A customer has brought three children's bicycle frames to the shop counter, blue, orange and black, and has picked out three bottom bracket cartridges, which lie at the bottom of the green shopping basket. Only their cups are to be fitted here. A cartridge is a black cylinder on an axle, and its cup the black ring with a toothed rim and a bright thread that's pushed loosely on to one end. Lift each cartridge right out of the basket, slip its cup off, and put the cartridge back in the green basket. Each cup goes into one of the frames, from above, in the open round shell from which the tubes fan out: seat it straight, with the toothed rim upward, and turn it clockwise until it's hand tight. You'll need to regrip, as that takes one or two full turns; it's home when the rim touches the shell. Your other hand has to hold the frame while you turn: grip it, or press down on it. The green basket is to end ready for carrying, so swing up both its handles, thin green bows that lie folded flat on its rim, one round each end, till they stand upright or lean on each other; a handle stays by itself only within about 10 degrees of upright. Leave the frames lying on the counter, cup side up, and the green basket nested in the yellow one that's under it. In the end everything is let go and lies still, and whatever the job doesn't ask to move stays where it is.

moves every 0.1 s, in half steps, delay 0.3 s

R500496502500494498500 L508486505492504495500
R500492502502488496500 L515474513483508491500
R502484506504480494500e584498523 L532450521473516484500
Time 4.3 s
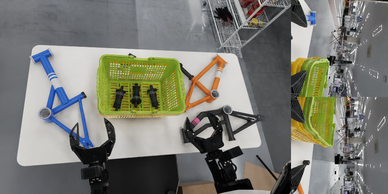C567 R583672304469508595595502531093e619621174 L481672294478498598597488521093e479622171

R503480508505474494500e607496535 L544442527460522481500
R497474512507464489493 L559434535456526479489
R493472513507460489493 L567442539452528482489
R499470518507460487487 L576458548453526486479
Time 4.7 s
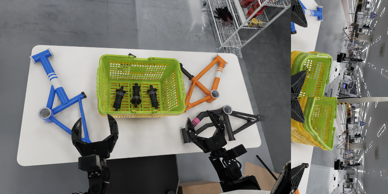C567 R584670304460509591592499540093e628621176 L485666298486516598597483517093e469616167

R500470522507462487490 L581466560453526490483
R498468524507462487486 L586486569455524492478
R496468524507460485490 L587492579459522493485
R496468526509460485487 L591518577461516491479
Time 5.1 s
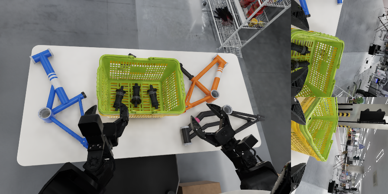C567 R583666306437509577577491564084e645620186 L499661304506553585596475509079e452611177

R494470529509462487491 L594530575463514489485
R494472531507462487494 L597552556461510491490
R490472531505462488500 L594562547463506493500
R490474531505464488500 L597574530461502495500
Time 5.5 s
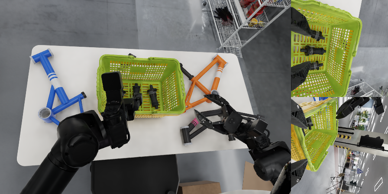C567 R582660310419513557554482582071e656618199 L516666314519577561596472506056e454624209

R490476529505464490500 L592580521462500497500
R492478525503470492500 L587576513464498499500
R492480525503476492500 L579572508466496501500e567484585
R493486517504480494500 L563552505474496502500e544478571
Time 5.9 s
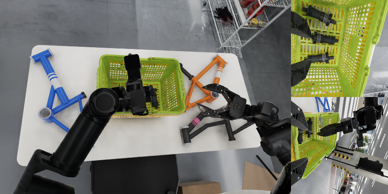C567 R580655314407519533528476593067e661618215 L533681321523590536595471512049e469629233

R495488514502486496500 L543538505482498503500
R499494508502494498500 L521516506492500503500
R498498504 L508504503
L502498502
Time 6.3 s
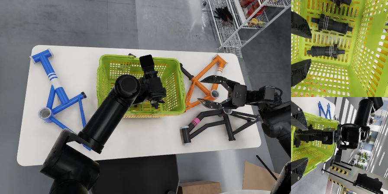C567 R579652318404523518511473596067e661618227 L546695321522596516595475521049e481627247

hold
hold
L506516502496502498500
L510530503494502498500
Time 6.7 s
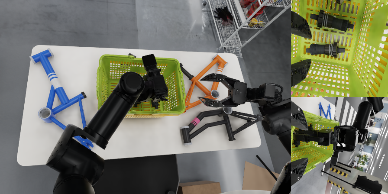C567 R578651319404523516510473596067e661618229 L548696322521597514595476521049e484626250

L512546505
L517556507498504498500e513482531
L512554505e511480531
L503544510
L503532510500498502492
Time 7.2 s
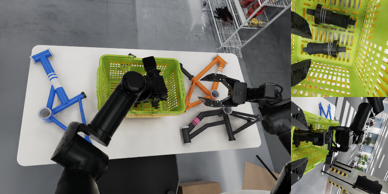C567 R578651319404523516510473596067e661618229 L551704322523597510595475521049e486625253

L506524504500500502492
L504510504500500502493
hold
Le493494507
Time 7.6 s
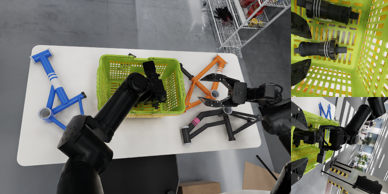C567 R578651319404523516510473596067e661618229 L552712323523597509595475520046e489622257

Le492494505
L494500502
hold
hold
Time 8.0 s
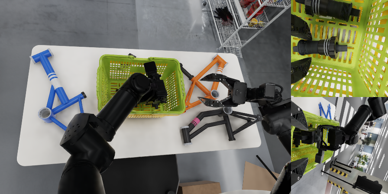C567 R578651319404523516510473596067e661618229 L553713323523597509595476520041e490622258

hold
hold
hold
hold
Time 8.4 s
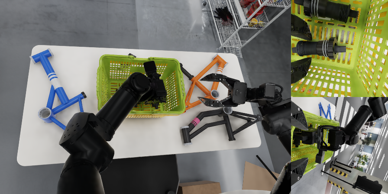C567 R578651319404523516510473596067e661618229 L553713323522597509595476520041e489621258

hold
L499500508
L497502512
L499502510500500500478
L502500502500502500478
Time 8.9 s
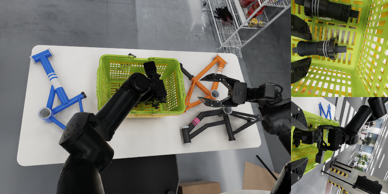C567 R578651319404523516509473596067e661618229 L553713323522597509595476520041e489621258

R498498502502494498500 L498476496500502500482
R496496506504490496500 L492452495500502500486
R495488514505488494500 L490418501510526497486e443480509
R493488515507484493500 L486400505516548497486e434460527
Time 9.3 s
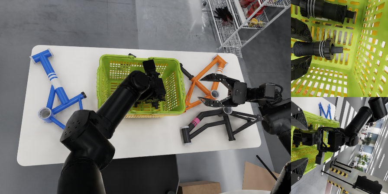C567 R578651318404524515509473596067e660618230 L552713325522597509595477520033e488620260

R491484517509480491500 L483396517526568502490
R489482519509476489500 L488402527532576501490
R490476521507474489500 L495404518532582503490
R490476523507474489500 L497402514535580505490
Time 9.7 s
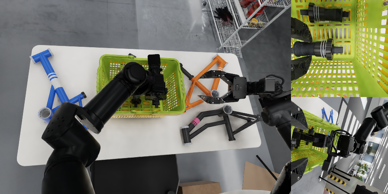C567 R577650320404528506497469595067e659618237 L550698323525596510597475495033e480616262

R490478521505476490500 L504394506537578507490
R491478517503478492500 L510388495537576507490
R493482513504482494500 L511392487535568509490
R495486512502484494500 L509396487533560509490e462406529
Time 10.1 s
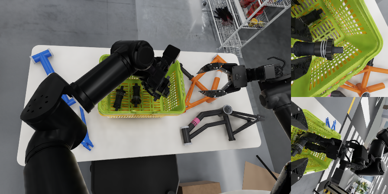C567 R576647323407535489476466591067e654616249 L549680324532594514578483439033e472603270

R497490508500488496500 L509420487525544508490e470412525
R497490508502492496500e498478528 L502436496521530508490
R498494504e507482515 L498464504512514505490
L502484504504506502490
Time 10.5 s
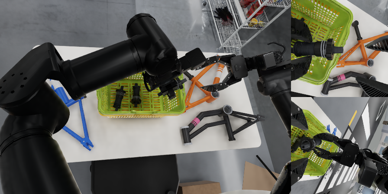C567 R574644325411540478463466586067e650614258 L552661319535592518542502409033e466590275

L498496504
L500498504
L500496506
L500496504
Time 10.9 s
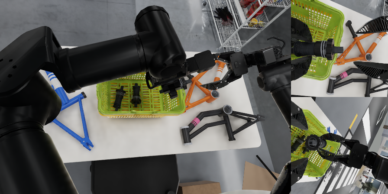C567 R574643325413542475460466585067e650612261 L552655319534592520532509406033e464582277

L500498504
hold
hold
hold
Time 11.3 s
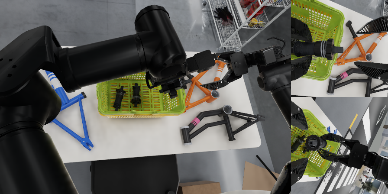C567 R574643325412542475460466585067e650612261 L552655319534592521532509406033e464582277

hold
R490508497498500502500
R481516491
R469524486498500504500
R463526485
R463522485e494506498
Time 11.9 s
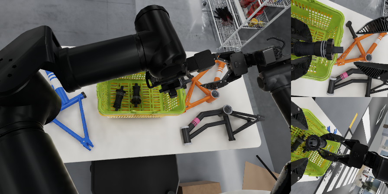C567 R573643325412541476461466585067e650612261 L552655319534592521532509406033e464582277

R467518487e498502500
R475512488500498500489
R481506493500498500489
R488502497500500500492
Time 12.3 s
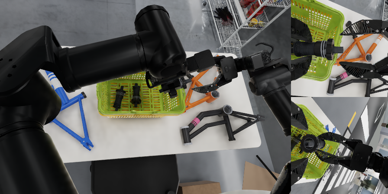C567 R566648323411539476462466586067e648614260 L552655319534592521532509406033e464582277

R494502498
hold
hold
hold
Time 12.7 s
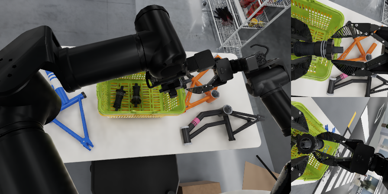C567 R563649322411539476461466586057e647615261 L552655319534592521532509406033e464582277

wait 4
R498502500
R496502500
R498502500500500500478
R498500500500500500478 Le494478502
R506496502500500500482 L498500498e490474503
R512492503500500502486 L494500500
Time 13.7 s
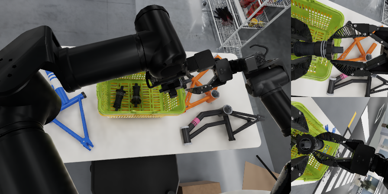C567 R563649322411540476461466586055e647615260 L552655319534592521532509406033e464582277

R527488508500498500486 L488504497
R541482513500500500486 L480510496
R556474520 L469516494
R562470519 L469518492e471486486
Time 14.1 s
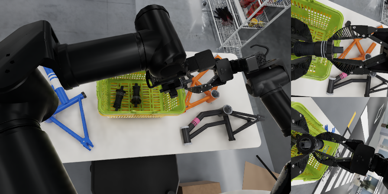C567 R564649322411539475461466586049e648614260 L553654319535591521532509406033e463579277

R550478520504500498490 L477520490490488501490e490488497
R538484519e519474512 L483516493480478502490
R540514525515498483490e516466521 L488520499470464502490
R553542536523496466490 L492524499462454501490
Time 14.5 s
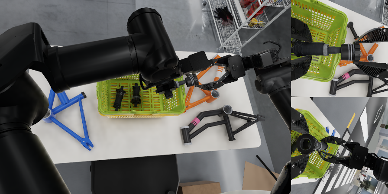C567 R574645324412539475461467586049e650611262 L548656318534592521533509406033e460579276

R556556546533490457490 L494538496456444504490
R558564551536488453490 L494542500458440505490
R556568552538484455490 L498554502460434507490e539506515
R554570548539480457490 L496564506465432509490e535514509
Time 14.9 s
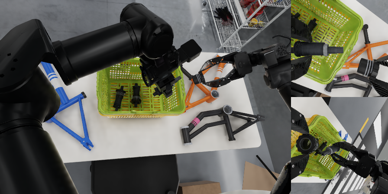C567 R584650330420556478453463580049e652606265 L546660319529595510558491419033e465580278

R558574545539472459490 L495580512471430508490
R560574543539466461490 L501592514477430508490
R561572539537458463490 L502604504480436506490
R565568535533452465490 L504606502486442503490
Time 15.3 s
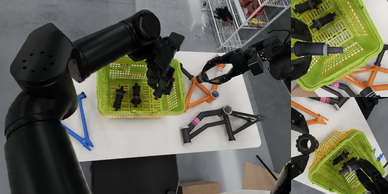C567 R597666339446584489430463561049e649601272 L546669321524597498588477457033e473584280

R562552527526448470490 L502600500490454501490
R562540519518448472490 L504594498494462500490
R555524514512450475490 L504584498496470500490
R551518508506452477490 L506576496496476500490
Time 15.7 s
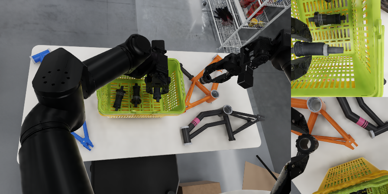C567 R610682347471596500408472526049e643594281 L548688324524597498597476500033e476595277

R545510504502456480490 L504566496498484502490
R540506501499460482490 L504558496498492502490e533528489
R536502499497466486490 L502550496
R532498499497472486490 L502542498
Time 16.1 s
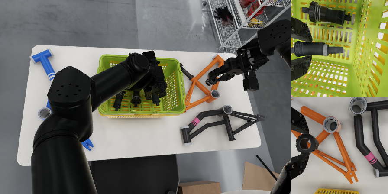C567 R621688349487599500401487491049e637587287 L551703325526597501595475519033e480603273

R522496502497478490490 L502530498
R514496503498484494490 L498522498
R508496503500492496490 L494514498500498504516
R504498504 L492508499500498504516
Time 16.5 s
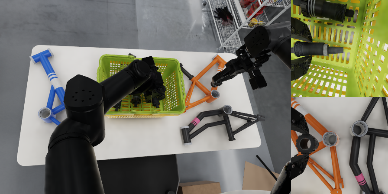C567 R627689348496600496405495470049e633584289 L553711325526597501594474522033e486607272

R498498502 L492504499498498502514
R500498502e502488504 L488504501498498504507
Re500488504 L488504501
R515494507 L494502502
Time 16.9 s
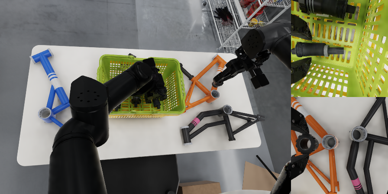C567 R628689348498600495406497465049e632583290 L554713325526597502594474522044e488607272

R502498504
R494500498
R496500498
hold
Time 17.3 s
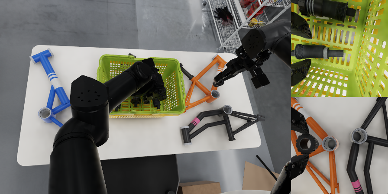C567 R629688349499600496407498464049e632582290 L553714324525597501594476523048e489607272

hold
hold
hold
R500500498500492500490 L492476499
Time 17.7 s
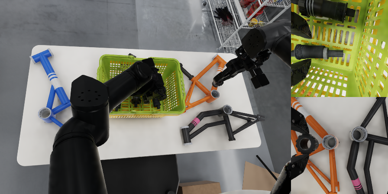C567 R628688348498600495406497465049e632582290 L553714324524597501594476523048e488607272

R498500496500484500490 L488454499
R495502492500474502490 L484418501504502498500
R495502490500468502490 L480394500508502497500
R497504486500460502490 L488376495512502497494
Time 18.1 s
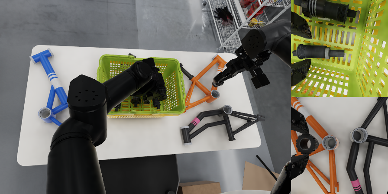C567 R629688348499600495408497461049e634581290 L552711324524597501595477522048e485606272

R495504484500454502490 L493374493514502497494
R496504480500450502490 L513376489518506497485e446492478
R494504480500450502490 L525378488520506498488e464496483
R494504480500450502490 L555392482522508498481
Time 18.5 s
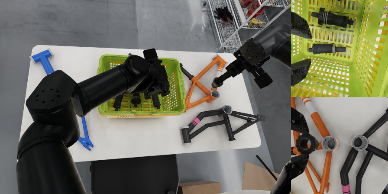C567 R627689347498600496420496440049e639579288 L550690322524597505595475520046e471603270

R494504480500448502490 L574404478524510500486
R496502480498448500490 L596424476528512502480
R496504480498450500490 L614436475530514502486
R494504480500450502490 L622470468532516503484
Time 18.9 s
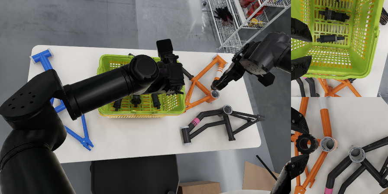C567 R626689344498600496446496416049e646576285 L556668320524595518596473512029e466601268

R498504478500450502490 L626494470536518503490e586510523
R498504478498450502490 L619530464539520505488e587516511
R496504480498450502490 L610550467543520507494
R497504482500452502490 L584574469545520508500
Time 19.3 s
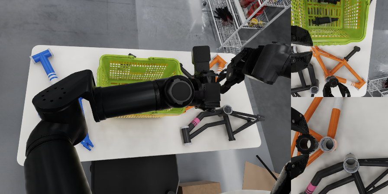C567 R625690341499600496480496402049e651572283 L577658316524590537597475498009e477604272

R497504482500452502490 L564590467547522506500
R499504482498456502490 L526600474549524506500
R501504484498460500490 L500606478551524508500
R501502488500466500490 L473600486549520508500e488564431
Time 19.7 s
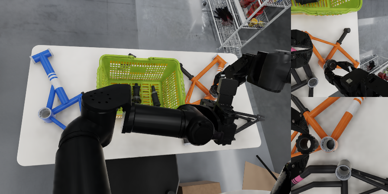C567 R623691338498600496516497401049e655570281 L597668312528574561596482478000e492609271

R501502490500472502490 L461592487545518506500e482564423
R501502492500478500490 L455576488533512505500
R502502494500484500490e491482509 L457562489523508506500
R502500498500492500490e489482509 L481530493512504503500
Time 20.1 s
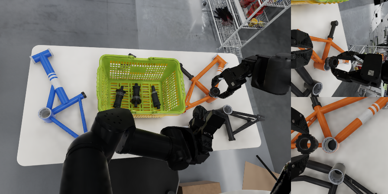C567 R622691335498600496543497410049e656569280 L597685311537549579591498459000e494619261

R504498502 L492514495e497510484
R504498504 L502502494e495506490
L502500496
hold
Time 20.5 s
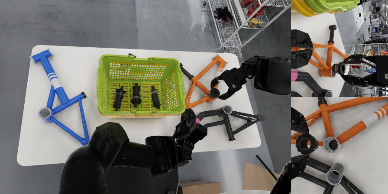C567 R622691333498600495551497414049e655567281 L590695310539538584589507455000e493625254

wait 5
R510504505 L500504504
R521508510498500502490 L503508510500500498500
R537514517 L503512516
R546518520498500502490 L507512517500500496500
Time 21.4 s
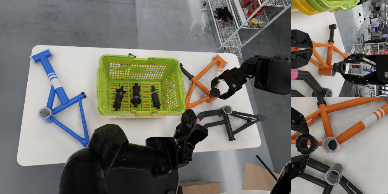C567 R623691334498600496551497414049e655567281 L591695310539538584589507455000e493626253

R540518519498500504490e485512509 L507510517e509512481
R533518515e483512511 L505512518e508512479
R523524508 L503512514
R510530501 L501512512
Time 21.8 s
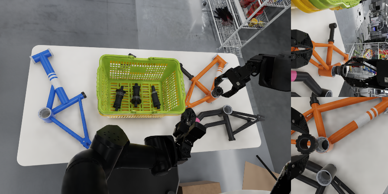C567 R629694338496600495552498414049e654569281 L592697313541537584589505454000e494626252

R499534492 L505506508
R500532494 L504508506
R500526496 L504510504e507510481
R500522496 L504510504e506512479
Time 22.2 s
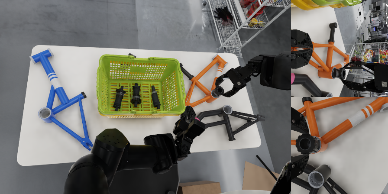C567 R632698339496600494552497414049e651572283 L592699315540537584589505455000e496628249

R500516498e485506507 L500510502
R500512498e487502507 L500510502
R502506498 L502504502
L502504502
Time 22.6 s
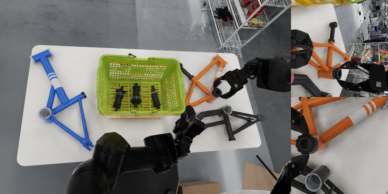C567 R632703339495600494551498414049e650575284 L593701316540537584589505455000e497629247

L500504500
hold
hold
hold
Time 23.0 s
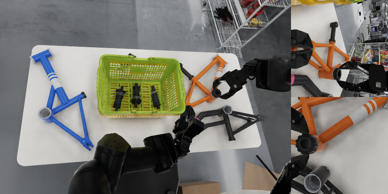C567 R632703339496600494552497414049e648576285 L593701317540537584589505455000e498630246

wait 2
L500506500
L500508500
L500508498
L498508498
L498508496
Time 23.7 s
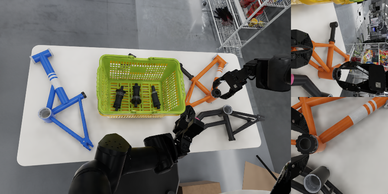C567 R632703339495600494552498414049e648576285 L593701317540536584589505455000e499630246

L498508496
L498506496
L498508496
L498508496
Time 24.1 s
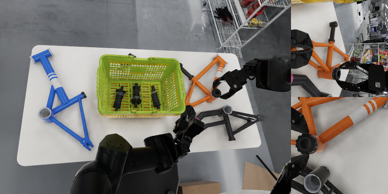C567 R632703339495600494552498414049e648575285 L594701317540536584589504455000e499630246

L498506496
L496506496
L498506496
L498506496
L496506496
L498506498
R500500500500518500490 L498508498
R500500500500536498490 L498510498
R498502498500558496490 L496510496
R498502498500574496490 L496510496
R498502498500582496490 L496510496
R498502498500584496490 L496510496
R498502500500584496490 L496510496e495508486
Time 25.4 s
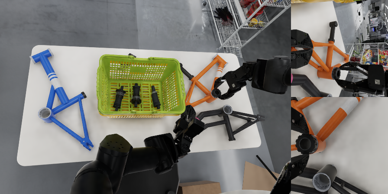C567 R633704339495600495521496402049e649575284 L594701317541536584589504455000e500630245

R498502500500584496490 L496510496e495508484
R498502500498586496490 L494510496
R498502500498584496490 L494510496
R498502500500584496490 L494508496
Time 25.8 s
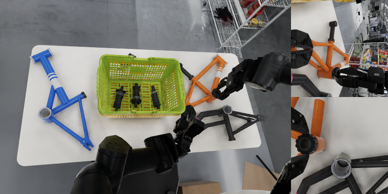C567 R633704339496600498461496408049e648577284 L594701317541536584589504455000e500630245

R498502500500586496490 L494508496
R498502502500586498490 L494510496
R498502502500584498490 L494510496
R498502500498580498490 L494510496
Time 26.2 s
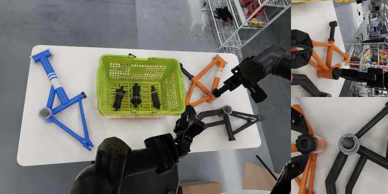C567 R633704339498600499414498448049e644582285 L594701317541536584589504455000e499631244

R498502500498578498490 L494510496e495506486
R498502502500582498490e535542461 L494508496e495506486
R500502502500584498490e548542450 L492510497
R498502500500584500490 L494510496
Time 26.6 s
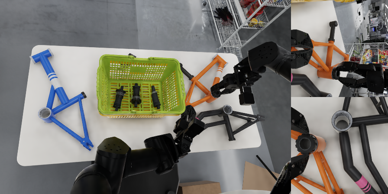C567 R634704339500600499400500505049e644588283 L594701317541536584589504455000e499631243

R498502502502582498490 L494510496
R498502502502578496490 L494510496
R498502500500576496490 L494510496
R500502502500576498490 L492510497
